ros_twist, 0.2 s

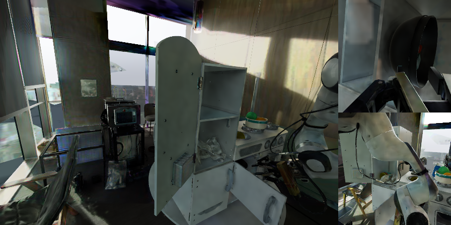R 436 -262 286, 83 20 -52, 51 12 85, 42. Camera 47 490 759, 87 -43 -23, -44 -90 3

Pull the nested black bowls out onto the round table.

twist: {linear: {x: 0.081, y: 0.025, z: -0.055}, angular: {x: -0.01, y: 0.13, z: -0.02}}
gripper: {position: 0.042}
